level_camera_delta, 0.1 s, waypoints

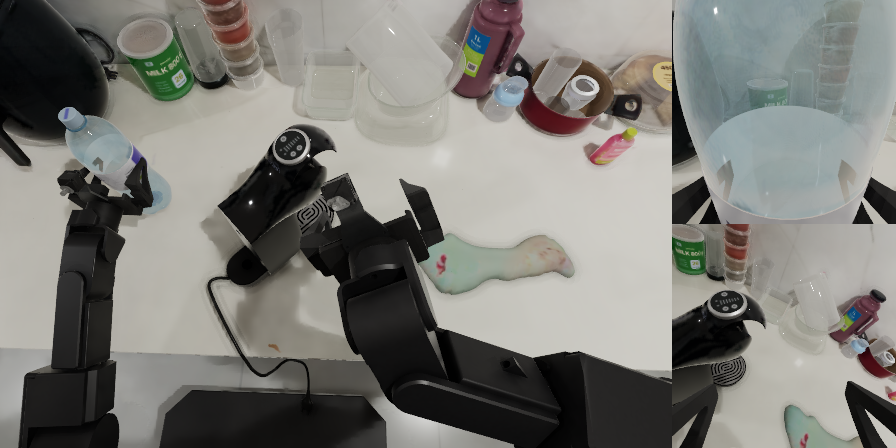R 25 421 204, -8 46 89, 91 -32 25, 99. L -417 603 382, 7 0 100, 100 -1 -7, 81. Camera 761, -2 92 39, 100 2 0

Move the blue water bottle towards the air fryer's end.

R505509487488485489500 L430500500500503501490
